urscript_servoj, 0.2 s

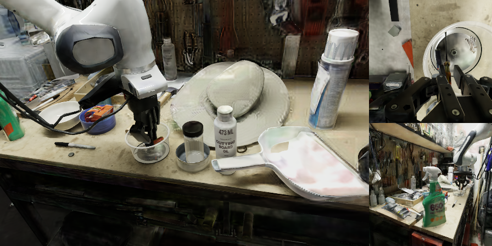R joints -14 17 -28 -122 12 138 40, 436 -377 52, 1 -1 -100, 100 0 1, 21. Camera -25 -627 449, 79 27 -56, 27 -96 -8
servoj([-0.2369, 0.3029, -0.4851, -2.1246, 0.2113, 2.4156, 0.6975])
rq_move(195)

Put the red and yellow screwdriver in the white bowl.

rq_move(255)
